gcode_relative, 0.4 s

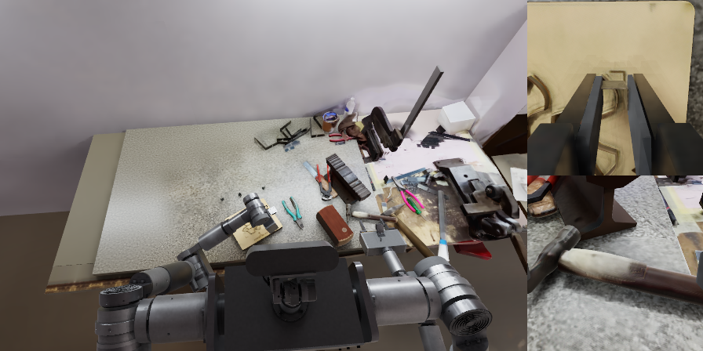R 360 -416 85, 91 1 -41, 2 -100 2, 80. L 414 16 55, 13 -20 -97, -89 -46 -2, 11. Camera -95 45 1246, 53 -2 -85, -7 -100 -2

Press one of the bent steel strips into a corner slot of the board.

T2 G91 G1 X1.4 Y-2.4 Z-2.1 A-0.2 B0.4 C-0.1 S4.6
